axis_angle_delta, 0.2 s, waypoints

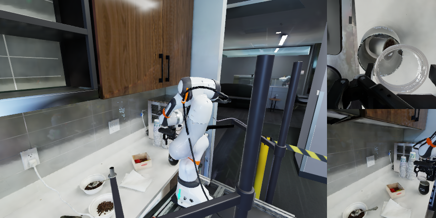R 291 -235 151, 0 0 -100, 100 8 0, 79. Camera -380 715 771, 60 -76 -25, -79 -62 0

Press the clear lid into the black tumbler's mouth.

position: -2.9 0.5 0.0; rotation: -0.47 0.43 0.77 0.2; gripper: 3.9
